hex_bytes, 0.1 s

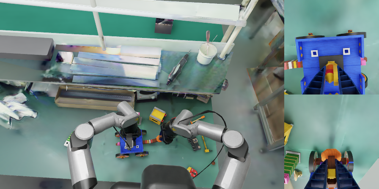R 139 1206 309, -25 97 -2, 9 0 -100, 14. L -41 1213 293, 2 96 -29, -100 1 -5, 21. Camera 1356, 2 89 45, 100 -2 0

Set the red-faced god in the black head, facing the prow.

800800800800800800BAE802808808800800800ABA
